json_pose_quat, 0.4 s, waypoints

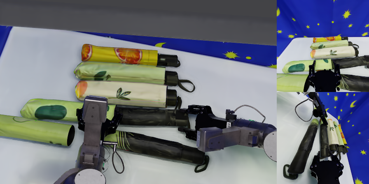R 484 -87 31, 31 78 -54, 87 1 50, 40. L 483 124 62, 86 2 -51, -2 -100 -7, 70. Camera 155 3 969, 39 3 -92, 8 -100 0
{"right": {"position": [0.484, -0.087, 0.031], "rotation": [0.133, -0.536, -0.697, -0.458], "gripper": 0.040}, "left": {"position": [0.483, 0.124, 0.062], "rotation": [0.026, -0.869, 0.024, -0.494], "gripper": 0.070}}

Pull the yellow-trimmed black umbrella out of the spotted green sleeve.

{"right": {"position": [0.484, -0.106, 0.032], "rotation": [0.141, -0.533, -0.694, -0.463], "gripper": 0.000}, "left": {"position": [0.480, 0.208, 0.057], "rotation": [0.032, -0.872, 0.024, -0.488]}}
